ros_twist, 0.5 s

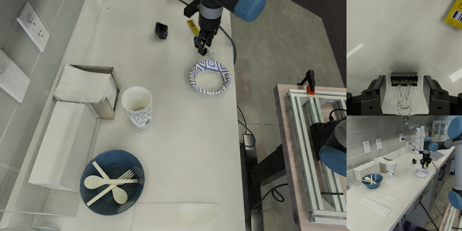R 508 -315 35, 0 0 -100, -59 -81 0, 43. Camera 591 331 685, 3 -46 -89, -100 -7 0

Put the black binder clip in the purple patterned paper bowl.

twist: {linear: {x: 0.001, y: 0.000, z: -0.003}, angular: {x: 0.00, y: 0.00, z: 0.00}}
gripper: {position: 0.043}
